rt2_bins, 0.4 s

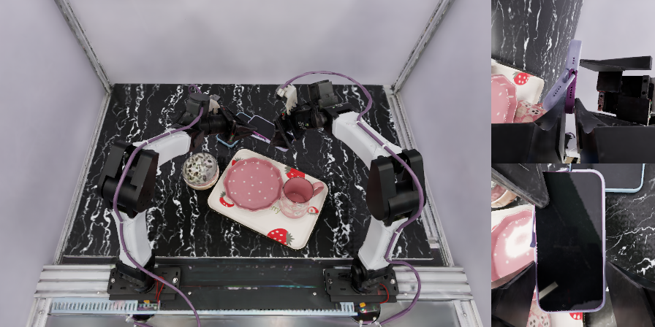R 411 -79 155, 28 75 -60, 85 -48 -20, 75. L 426 4 163, 41 -83 -38, 26 -29 92, 9. Camera -162 18 959, 50 0 -86, 1 -100 0

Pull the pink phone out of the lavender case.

0 128 128 128 128 128 128 155 129 128 128 128 129 127 255
